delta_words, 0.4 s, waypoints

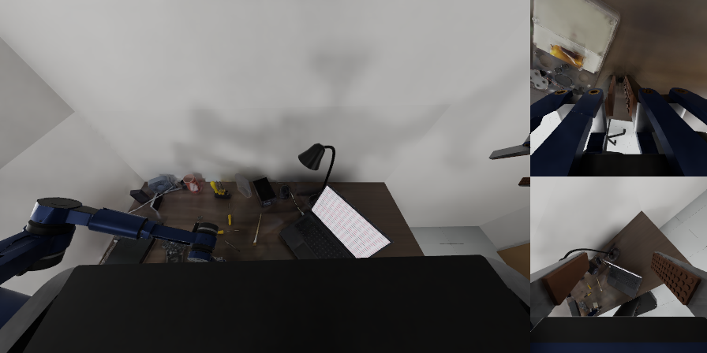R 511 297 241, -12 83 54, 72 45 -53, 75. L -210 842 117, -1 100 -1, 98 1 19, 11. Base. Camera 861, -3 78 62, 100 4 0

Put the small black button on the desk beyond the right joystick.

R right 0 L down 2 tipaway 0 close 1 B500500500
